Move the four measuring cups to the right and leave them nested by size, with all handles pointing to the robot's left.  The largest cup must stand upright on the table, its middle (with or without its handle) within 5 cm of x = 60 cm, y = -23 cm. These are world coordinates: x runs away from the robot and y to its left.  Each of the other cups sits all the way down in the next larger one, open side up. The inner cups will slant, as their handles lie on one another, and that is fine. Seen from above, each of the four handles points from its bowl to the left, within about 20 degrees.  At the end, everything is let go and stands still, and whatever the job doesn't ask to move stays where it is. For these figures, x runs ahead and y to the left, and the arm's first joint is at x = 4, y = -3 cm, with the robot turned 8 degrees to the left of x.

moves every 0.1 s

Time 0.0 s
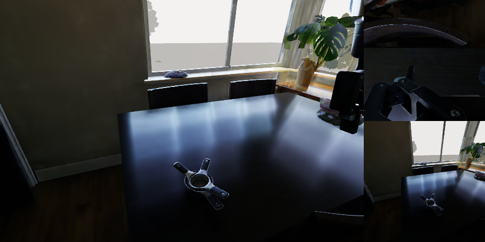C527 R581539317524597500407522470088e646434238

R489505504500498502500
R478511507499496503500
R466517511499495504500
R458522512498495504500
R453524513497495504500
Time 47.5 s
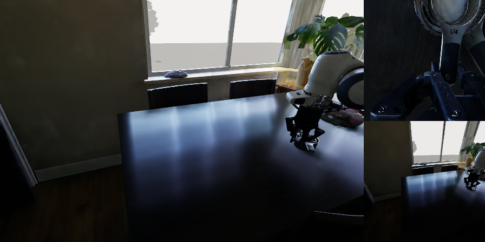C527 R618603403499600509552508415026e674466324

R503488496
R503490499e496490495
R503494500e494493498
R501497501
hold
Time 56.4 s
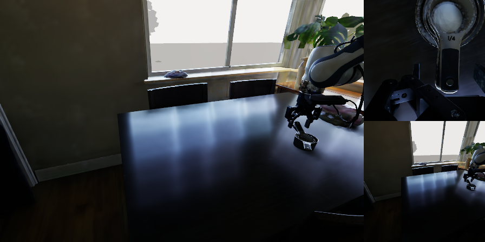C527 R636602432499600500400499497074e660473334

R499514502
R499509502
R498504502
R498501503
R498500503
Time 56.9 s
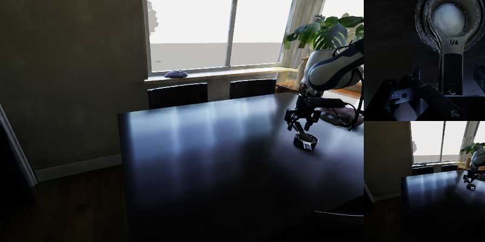C527 R636605432499600499400499498074e660475335

R498500503501501499460
R498501502501501499460
R498500502500501499460
R498500502501501500460
R499499501501501500460
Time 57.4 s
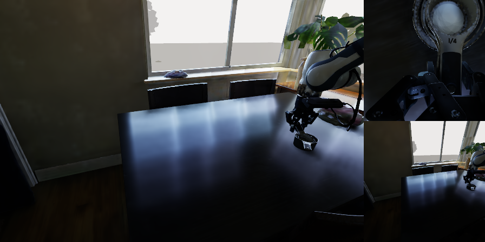C527 R636605433500600499400500498034e659475336

R500498500501501501460
R501498499500500500471
R501498499500500500472
R501498498500500500472
R501498498500500500472
R501498498
R501498498
R500498498
R500499498
R500491494
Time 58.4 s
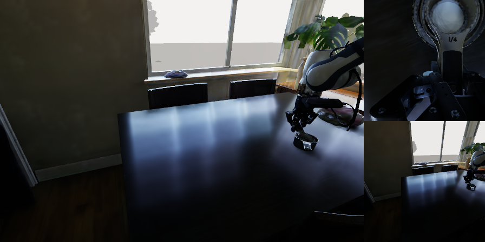C527 R636605433500600500400500499028e658475335

R500484491
R500484494
R501487497
R500493498
R500498498
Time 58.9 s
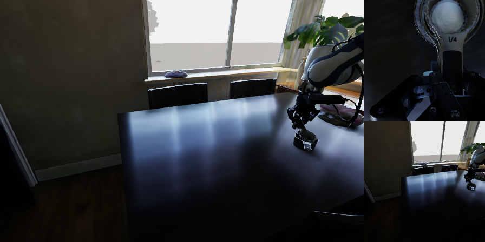C527 R636601433501600501400501499028e658472334

R500500497
R500500497
R500500497
R500500498
R499500498
R498500498
R498500498
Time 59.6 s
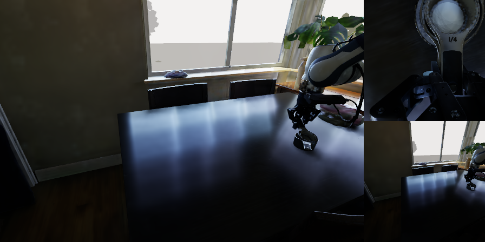C527 R636601432500600500400500500028e658472334

hold
hold
hold
hold
hold
R495502501499491499490
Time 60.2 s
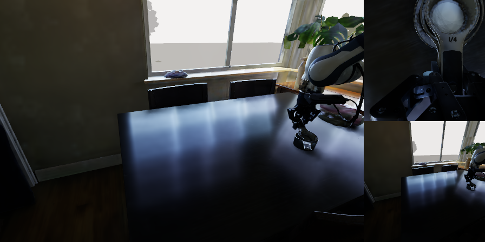C527 R636600431500600500400500498028e659472334

R490502501498483498490
R486502501498476498490
R484503502499473497490
R485504503499472496490
R486505502499472496490
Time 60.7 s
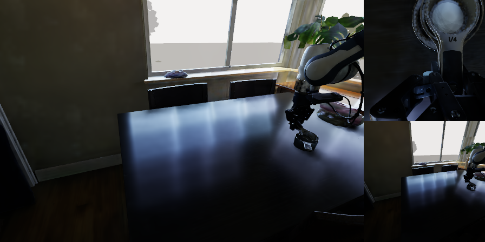C527 R630600429502600497405501469028e658472334

R486506501499472496490
R486506500499472496490
R486505499499471497490
R487505497499471497490
R488504495499471497490
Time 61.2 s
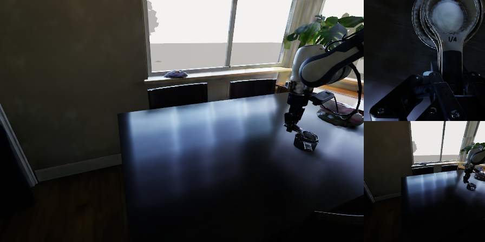C527 R625601427505600496422501438028e657473335

R489504493499471497490
R490504491499471498490
R491503490499471498490
R493502489499471498490e498494497
R494501488500471499490e499492496
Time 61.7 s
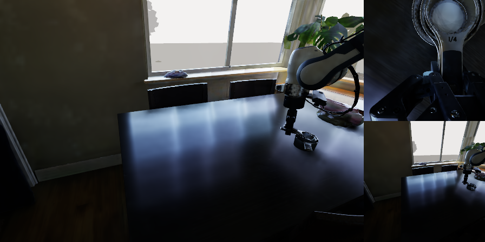C527 R620602423507600495449499414028e657472334

R496500487500471499490
R497497486501471499490
R498495486502471500490
R499494486502470500490
R501494486502470501490
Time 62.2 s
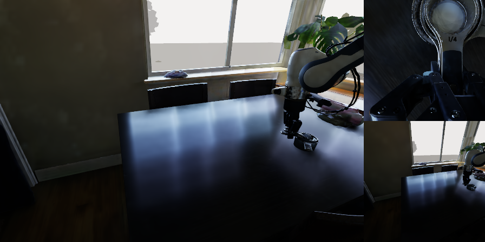C527 R618603417508599494484496401028e658470333

R502494486502471501490
R503494486502471502490
R503494486503471502490
R504494486503471502490
R505493486503471502490
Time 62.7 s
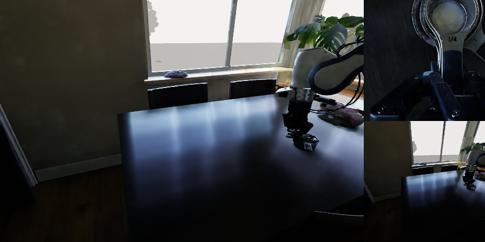C527 R619602410507600495520494402028e663468330

R506493487503471503490
R507493487503471503490
R508494488503471503490
R508494489503471504490
R509495490503471504490
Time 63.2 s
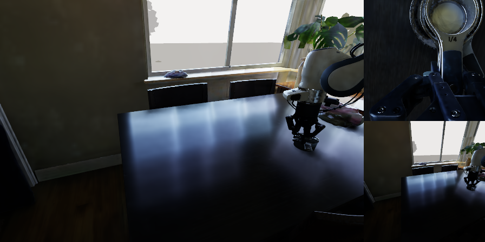C527 R622602404504600495554494416028e669466326

R509495491503471505490e512490486
R511495492504471505490e512491486
R511494493504471505490
R511493494504472505490
R511493496503474505490
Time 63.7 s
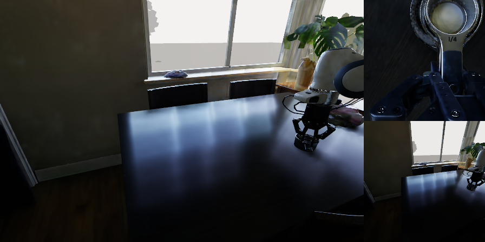C527 R626602399499600495580498440028e674465322

R509494499504480504490
R504498502504487503490
R500502505504493502490
R496506507504497501490
R495506509504498501490
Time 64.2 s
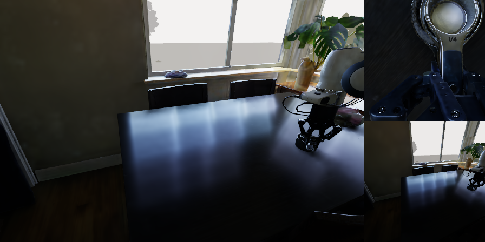C527 R629601398498600495588499452028e677464320

R495505508504499501490
R495504507504500502490
R495503508504500502522
R496503508504500501522
R496503509504500501522
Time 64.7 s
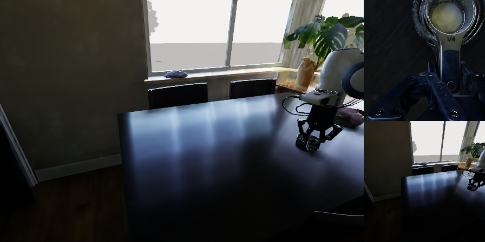C527 R629602397498600495588499453041e678465320

R496503508504500501514
R496503508504500501500
R497503506503501501500
R498504504
R499503502
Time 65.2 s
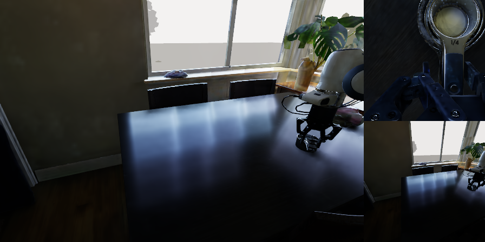C527 R628602399497600498588502453050e678465320

R498502502
R499501501
hold
hold
hold
